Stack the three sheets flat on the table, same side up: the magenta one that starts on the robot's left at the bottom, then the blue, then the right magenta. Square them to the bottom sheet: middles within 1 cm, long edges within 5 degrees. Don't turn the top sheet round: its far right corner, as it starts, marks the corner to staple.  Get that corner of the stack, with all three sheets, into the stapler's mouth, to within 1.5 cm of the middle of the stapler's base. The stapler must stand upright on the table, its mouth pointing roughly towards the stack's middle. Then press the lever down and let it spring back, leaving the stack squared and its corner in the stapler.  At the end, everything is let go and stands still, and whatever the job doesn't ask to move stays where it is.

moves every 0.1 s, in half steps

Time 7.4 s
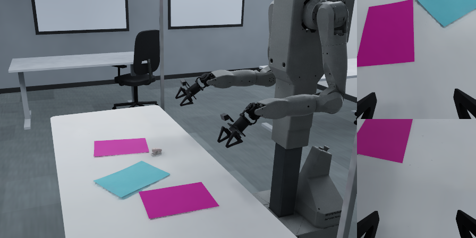C521 R498670784421559486470482594089e645643822 L550679645430565469472515595089e690643699 E500549

R500514500e500514500 L500514500e500514500 B500500497 E499500
R501530498e500528500 L499524497e498528499
R501542498e500540500 L499538496e498540499
R503546499e500546500 L499544497e500546500
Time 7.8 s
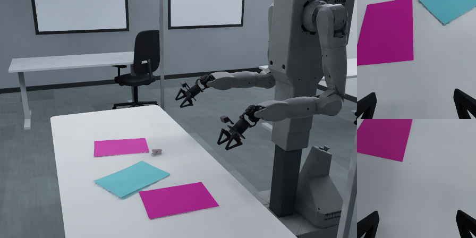C521 R497674784420559486470482594089e645646822 L550683645430565469472515595089e690646699 E500549

R503548499e502546501 L499544497e500546500
R502548501e500546500 L501544498e500546500
R503548499e500546500 L501544498e500546500
R503548499e500546500 L500546500e500546500
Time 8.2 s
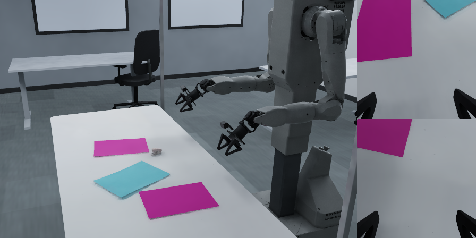C521 R497680784420559486470482594089e645652822 L550689645430565469472515595089e690653699 E500549

R503550499e500546500 L498546499e498546499
R502550501e500546500 L498546499e498546499
R502548501e500546500 L499544497e500546500
R503548499e502546501 L501544498e500546500
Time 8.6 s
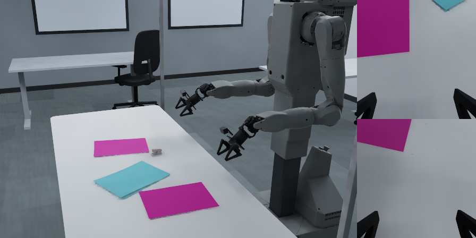C521 R497688784420559486470482594089e645660822 L550697645430565469472515595089e690660699 E500549

R503548499e500546500 L501546498e500546500
R503536499e500534500 L500534500e500534500
R501524498e500522500 L498522499e498524499
R501514498e500514500 L499510497e498514499
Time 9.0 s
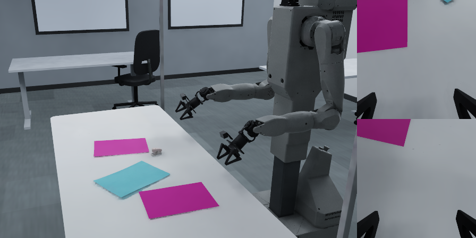C521 R497693784421559486470482594089e645665822 L550702645430565469472515595089e690665699 E500549

R503510499e502512501 L499508497e500512500
R503510499e500514500 L500508500e500514500
R503512499e500514500 L500510500e500514500
R503512499e500512500 L501508498e500512500
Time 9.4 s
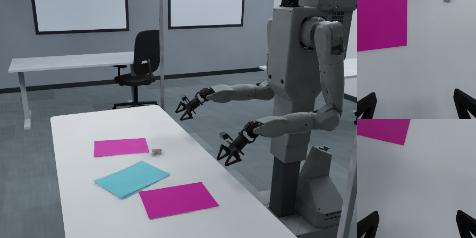C521 R497694784421559486470482594089e645666822 L550703645430565469472515595089e690666699 E500549

R502510501e500512500 L499506497e498512499
R501510498e500514500 L498506499e498514499
R503512499e500514500 L498510499e500514500
R503512499e500512500 L499508497e500512500
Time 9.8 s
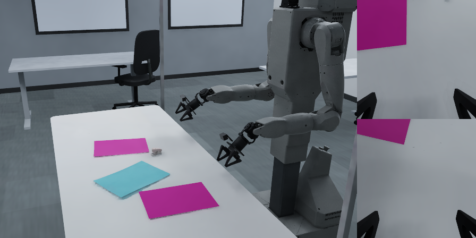C521 R497695784421559486470482594089e645667822 L550704645430565469472515595089e690667699 E500549

R503510499e500512500 L501508498e500512500
R503510499e499512502 L500506500e500514500
R503512499e499514502 L498510499e500514500
R502512501e499510502 L498508499e498510499
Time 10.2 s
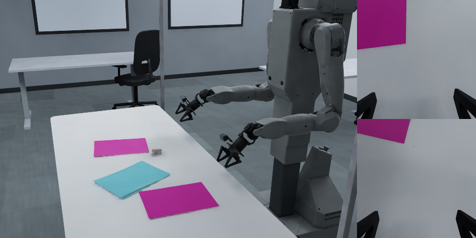C521 R497696784420559486470482594089e645668822 L550705645430565469472515595089e690668699 E500549

R502510501e500510500 L500506500e500510500
R502510501e499512502 L499506497e500512500
R500510500e499512502 L499506497e500512500
R502510501e500510500 L499506497e500510500
R502506501e502506501 Le500506500
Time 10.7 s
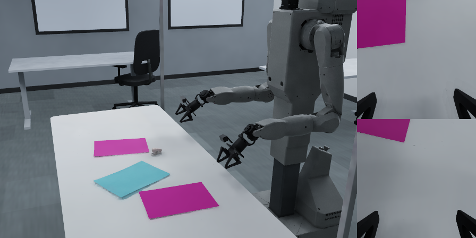C521 R497697784420559486470482594089e645669822 L550706645430565469472515595089e690669699 E500549

R503504499e500504500 Le500504500
R503506499e499504502 Le500504500
R503504499
R502504501
hold
R499504502
hold
R500504500
R500504500
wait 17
B505501498
B510501495
B514501494
B518501493
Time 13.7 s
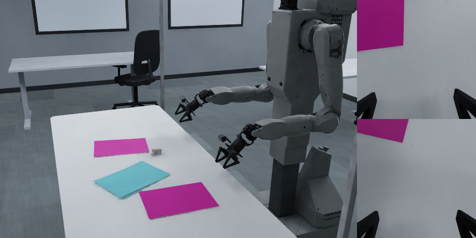C521 R496697785420559487471482594089e644669822 L547706646430565470473515595089e687669698 E500549

B520501493
B520502493
B520502493
B520502493
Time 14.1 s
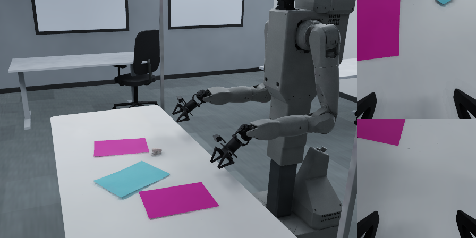C521 R492697786420559488472482594089e641669821 L541706646430565471474515595089e682669696 E500549

B520502493
B520502493
B520502493
B520502493
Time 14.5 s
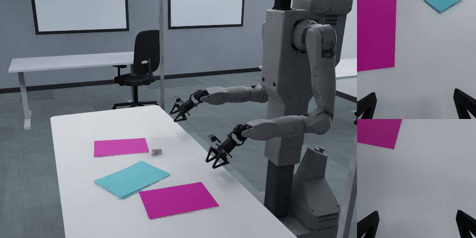C521 R488697786420559489473482595089e637669819 L536706646429565472476515596089e677669695 E500549

B520502493
B520502493
B520502493
B520502493
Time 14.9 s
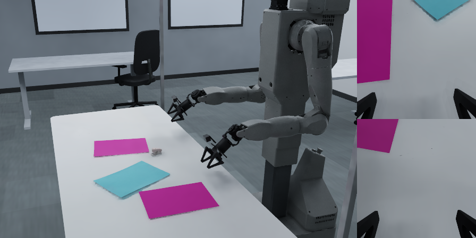C521 R484697787420559490475482595089e633669818 L529706646429565473477515596089e671669693 E500549

B520502493
B520502493
B520502493
B520502493
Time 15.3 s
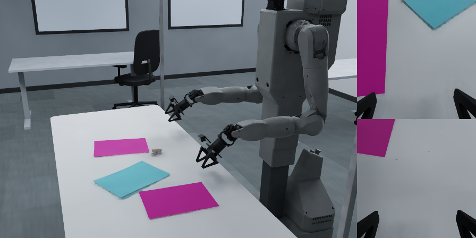C521 R480697788420559491476482595089e630669817 L523706646428565474479515596089e666669691 E500549

B520502493
B520502494
B520502493
B519502493
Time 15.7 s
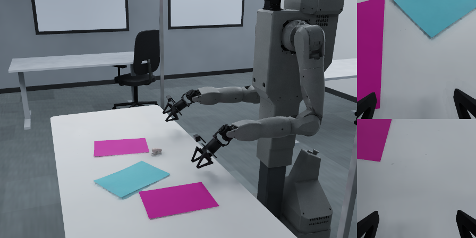C521 R476697789420559492478482596089e626669815 L517706646428565475480515597089e660669689 E500549

B519502493
B520501493
B520501493
B520501493
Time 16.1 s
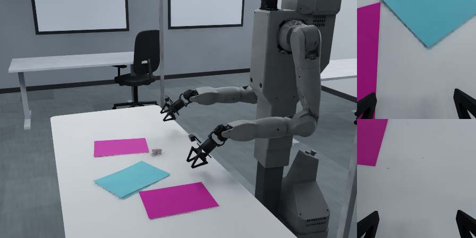C521 R472697790420559493479482596089e623669814 L511706647428565476481515597089e656669687 E500549

B520501493
B520501493
B520501493
B520500493
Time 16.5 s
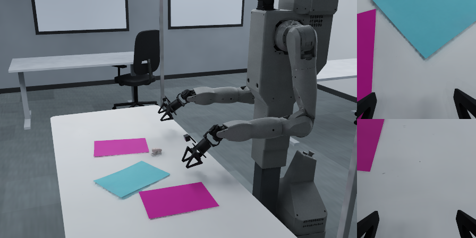C521 R468697791420559495480482596089e619669813 L505706647427565477483515597089e650669685 E500549

B520500493
B520500493
B520500493
B520500493
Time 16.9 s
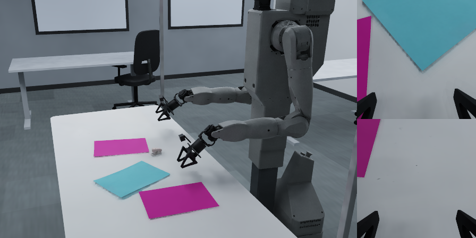C521 R464697792419559496482482597089e615669812 L498706648427565478484515598089e644669684 E500549

B520500493
B520500493
R502504500 B520500493
B520500493
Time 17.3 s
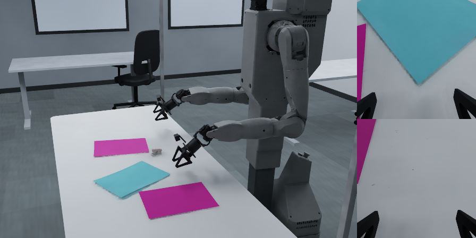C521 R460697793419559497483482597089e611669811 L492706648427565479486515598089e638669683 E500549

B520500493
B520500494
B520500494
B520500493
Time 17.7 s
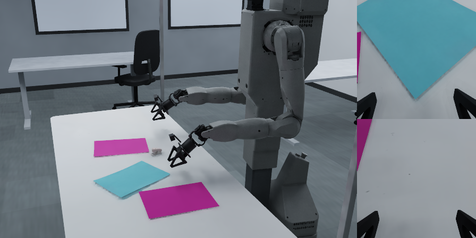C521 R456697794419559498484482597089e608669810 L486706649426565480487515598089e633669681 E500549

B520500493
B520500493
B520499493
B520499493
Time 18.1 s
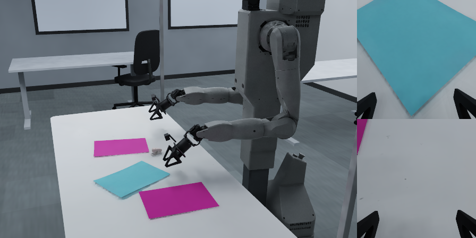C521 R452697796419559499486482597089e604669809 L480706650426565481488515598089e627669680 E500549

B520499493
B520500493
B521500493
B521500493
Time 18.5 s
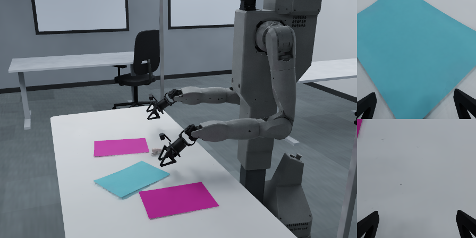C521 R448697797419559500487482597089e601669808 L475706651426565482490515598089e622669679 E500549

B521500493
B520500493
B520500493
B520500493
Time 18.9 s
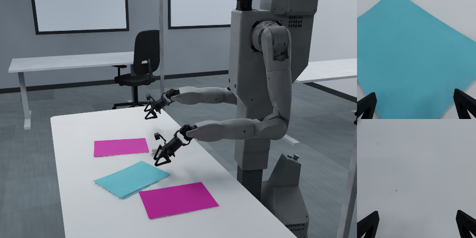C521 R444697799419559502489482598089e596669807 L468706652426565483491515598089e616669678 E500549

B520500493
B520500493
B520500493
B515500495
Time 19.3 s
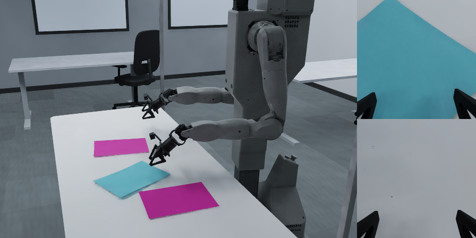C521 R440697800419559503490482598089e593669807 L462706653425565484493515599089e611669677 E500549

B510500497
B506499499
hold
hold
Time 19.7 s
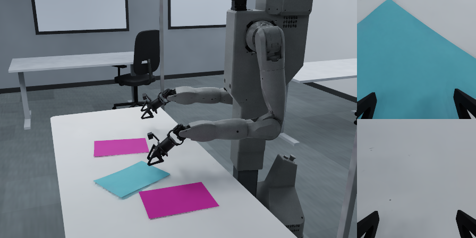C521 R439697800419559503490482598089e591669807 L460706654425565485493515599089e609669677 E500549

hold
hold
L503508478504486498460
L503512454509472495460
L504516444513466493460
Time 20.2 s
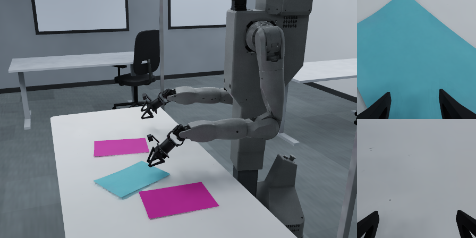C521 R439697800419559503490482598089e591669807 L461707647429567478481513597047e606670682 E500549

L499516454515468496473
L499516454513466495489
L500516450513466495500
L495510477508480497500e472502513
